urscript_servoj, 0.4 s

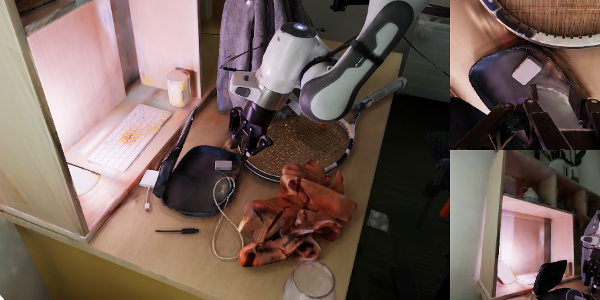R joints -14 32 7 -118 -7 168 -46, 666 -75 83, 33 0 -95, -63 74 -22, 38. Camera 648 722 761, 5 -76 -65, -100 -7 0
servoj([-0.2411, 0.5591, 0.1150, -2.0575, -0.1151, 2.9399, -0.7953])
rq_move(142)

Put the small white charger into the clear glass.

servoj([-0.3014, 0.5757, 0.1696, -2.0625, 0.0626, 3.0148, -0.6321])
rq_move(144)
